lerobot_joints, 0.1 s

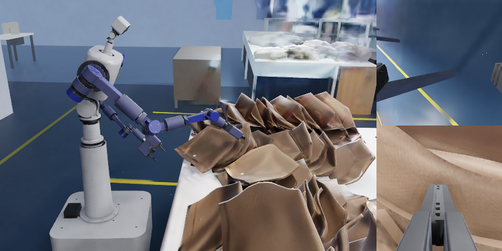R joints -21 86 59 -55 19 43 6, 870 -134 155, 76 25 -60, 32 -95 0, 0. L joints 85 84 -48 -84 52 32 9, 363 220 -121, 70 -18 -69, -71 -17 -68, 82. Base. Camera 519 -2032 923, 2 94 -34, 100 -2 0
{"right_j1.pos": -20.7, "right_j2.pos": 86.3, "right_j3.pos": 58.6, "right_j4.pos": -54.8, "right_j5.pos": 19.4, "right_j6.pos": 42.5, "right_j7.pos": 6.2, "right_grip.pos": 0, "left_j1.pos": 85.2, "left_j2.pos": 84.2, "left_j3.pos": -48.2, "left_j4.pos": -83.6, "left_j5.pos": 52.1, "left_j6.pos": 32.3, "left_j7.pos": 9.2, "left_grip.pos": 100, "forward.pos": 0.0, "left.pos": 0.0, "turn_left.pos": 0.0}

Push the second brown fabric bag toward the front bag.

{"right_j1.pos": -21.6, "right_j2.pos": 86.0, "right_j3.pos": 58.3, "right_j4.pos": -56.4, "right_j5.pos": 18.6, "right_j6.pos": 43.2, "right_j7.pos": 7.3, "right_grip.pos": 0, "left_j1.pos": 85.7, "left_j2.pos": 84.5, "left_j3.pos": -48.1, "left_j4.pos": -82.7, "left_j5.pos": 57.1, "left_j6.pos": 31.0, "left_j7.pos": 7.8, "left_grip.pos": 100, "forward.pos": 0.0, "left.pos": 0.0, "turn_left.pos": 0.0}
